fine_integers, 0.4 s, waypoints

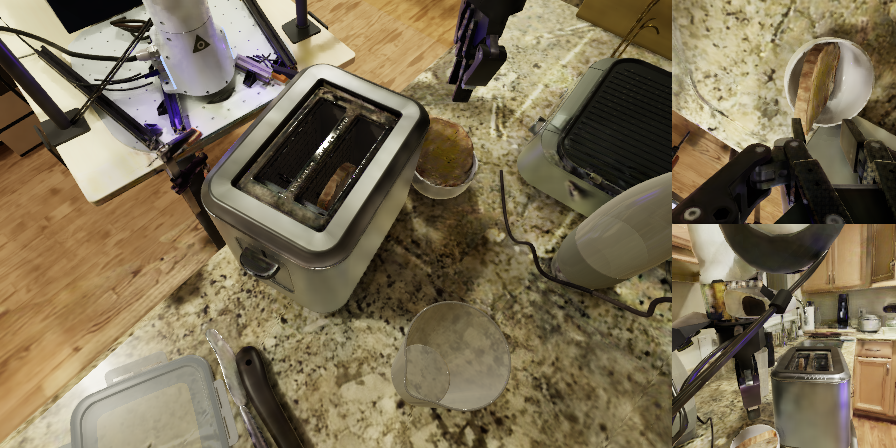R 518 175 172, 5 -10 -99, 75 -65 10, 33. Camera 727 -213 549, -36 29 -89, 63 77 0
51845,17490,17236,27583,12631,90,3265

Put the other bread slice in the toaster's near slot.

51946,18268,15411,27767,12037,201,3223
